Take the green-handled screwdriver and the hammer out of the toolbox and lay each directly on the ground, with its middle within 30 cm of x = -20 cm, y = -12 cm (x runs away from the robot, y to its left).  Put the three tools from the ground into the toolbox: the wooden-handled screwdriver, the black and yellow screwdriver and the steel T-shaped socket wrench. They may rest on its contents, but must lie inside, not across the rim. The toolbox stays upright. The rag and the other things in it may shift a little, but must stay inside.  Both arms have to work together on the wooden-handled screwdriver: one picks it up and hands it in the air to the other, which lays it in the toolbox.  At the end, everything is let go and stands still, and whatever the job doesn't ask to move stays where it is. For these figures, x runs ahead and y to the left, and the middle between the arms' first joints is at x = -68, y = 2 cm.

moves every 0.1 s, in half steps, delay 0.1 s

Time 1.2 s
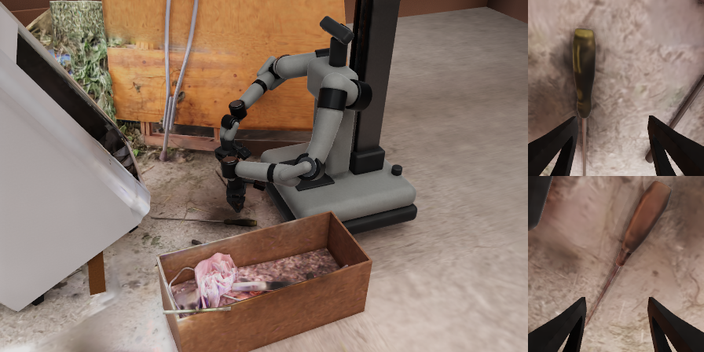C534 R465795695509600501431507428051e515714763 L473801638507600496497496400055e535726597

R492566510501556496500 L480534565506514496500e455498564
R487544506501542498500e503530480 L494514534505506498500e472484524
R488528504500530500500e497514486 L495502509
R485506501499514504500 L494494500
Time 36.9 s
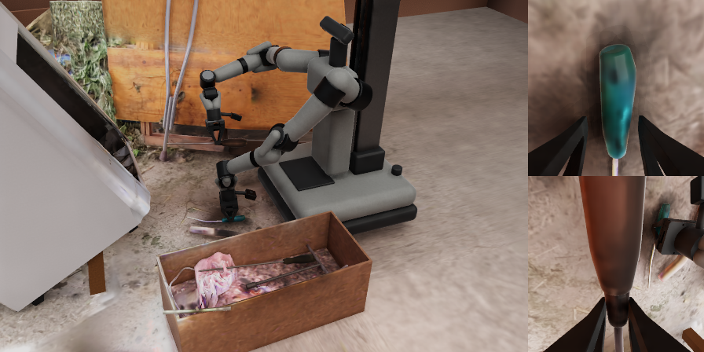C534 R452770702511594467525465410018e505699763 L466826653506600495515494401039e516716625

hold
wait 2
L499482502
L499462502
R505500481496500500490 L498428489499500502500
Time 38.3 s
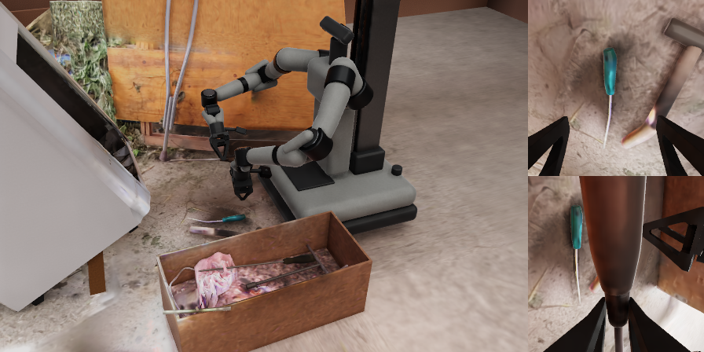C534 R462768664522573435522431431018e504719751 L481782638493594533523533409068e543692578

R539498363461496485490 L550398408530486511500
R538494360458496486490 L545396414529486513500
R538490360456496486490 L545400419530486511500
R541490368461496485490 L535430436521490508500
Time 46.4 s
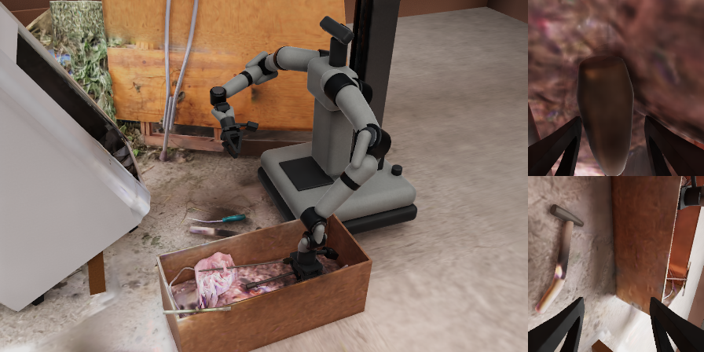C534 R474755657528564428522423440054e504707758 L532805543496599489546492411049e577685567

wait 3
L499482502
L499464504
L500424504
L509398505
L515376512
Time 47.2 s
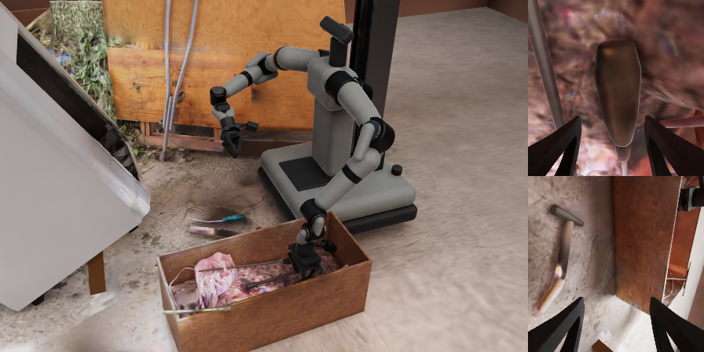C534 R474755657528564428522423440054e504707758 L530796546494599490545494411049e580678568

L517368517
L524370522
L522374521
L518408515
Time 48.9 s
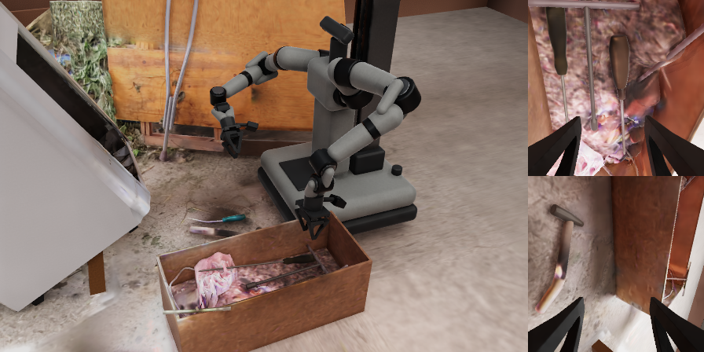C534 R474755657528564428522423440054e504707758 L535760553494599489545493411049e595654577

hold
hold
hold
hold
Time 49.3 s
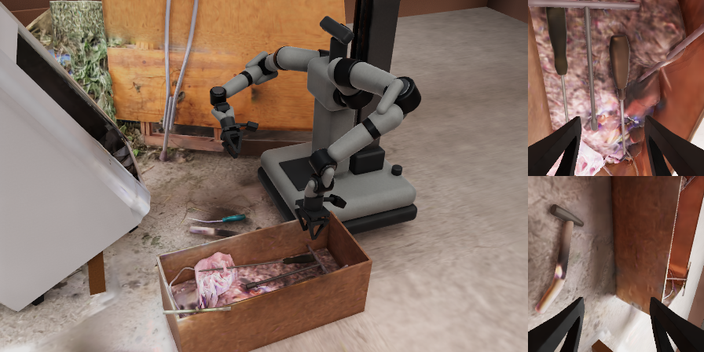C534 R474755657528564428522423440054e504707758 L535760553494599489545493411049e595654577

hold
hold
hold
hold
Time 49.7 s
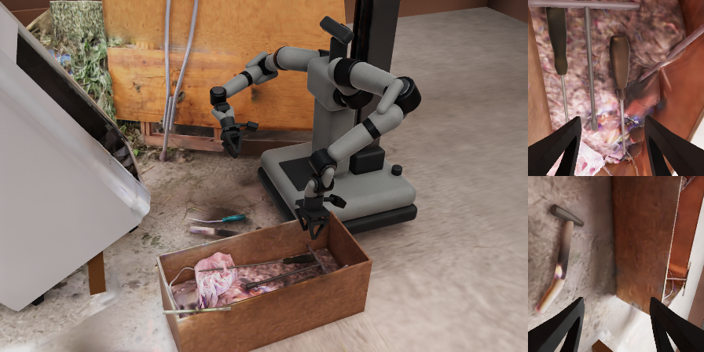C534 R474755657528564428522423440054e504707758 L535760553494599489545493411049e595654577

done
